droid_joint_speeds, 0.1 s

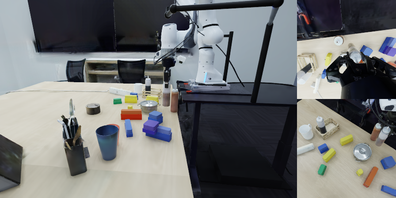R joints 19 11 28 -147 -15 157 65, 289 349 194, -1 1 -100, 10 99 1, 48. Camera 282 1336 430, 12 -94 -31, -99 -12 0

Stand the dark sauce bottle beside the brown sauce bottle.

[0.19, 0.26, -0.27, 0.05, -0.27, 0.20, 0.18, 0.90]
